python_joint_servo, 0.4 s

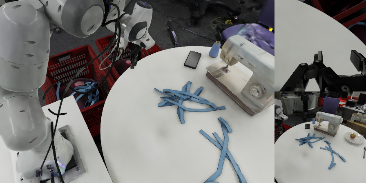R joints 2 26 24 -117 -3 136 51, 507 272 126, -14 10 -99, 42 91 3, 56. Camera 144 -432 843, 31 55 -77, 87 -49 0
arm.servo_j([0.039, 0.450, 0.416, -2.043, -0.056, 2.380, 0.895])
arm.gripper.move(0.056)

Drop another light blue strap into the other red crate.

arm.servo_j([-0.047, 0.482, 0.293, -1.914, -0.044, 2.298, 0.867])
